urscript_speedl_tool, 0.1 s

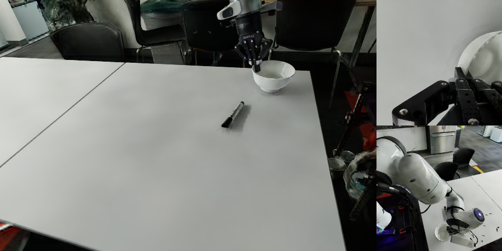R 193 341 725, 20 96 -21, 67 -29 -68, 4. Camera 405, -5 61 79, 100 8 0

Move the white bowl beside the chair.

speedl(in_tool([-0.157, 0.040, -0.104, 0.00, 0.00, 0.00]), a=5)
rq_move(255)
